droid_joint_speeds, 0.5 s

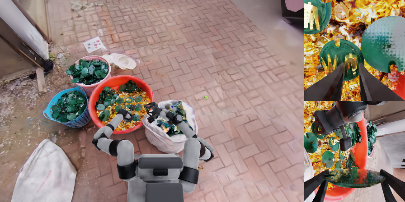R joints -3 36 -29 -127 -46 -16 -42, 439 49 642, 41 80 -44, 41 26 87, 76. L joints -29 42 -45 -87 47 56 1, 461 210 424, 23 -8 -97, -51 -86 -5, 22. Camera -86 42 1755, 47 -3 -88, -5 -100 1

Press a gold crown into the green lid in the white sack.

[0.00, 0.00, 0.00, 0.00, 0.00, 0.00, 0.00, 0.26, -0.06, 0.20, -0.01, -0.28, 0.21, 0.10, 0.07, 0.91]
